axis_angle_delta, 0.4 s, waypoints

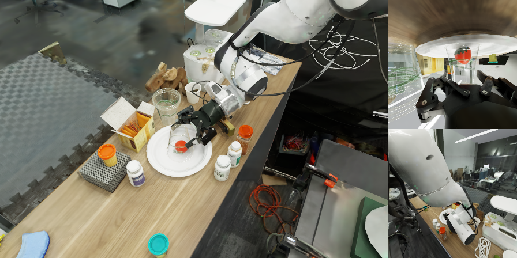R 613 4 74, 40 87 -29, -90 43 5, 83. Camera 295 430 723, 34 -56 -75, -86 -52 0

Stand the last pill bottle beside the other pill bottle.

position: -0.5 -0.4 8.4; rotation: -0.30 0.94 0.19 18.7; gripper: 8.3
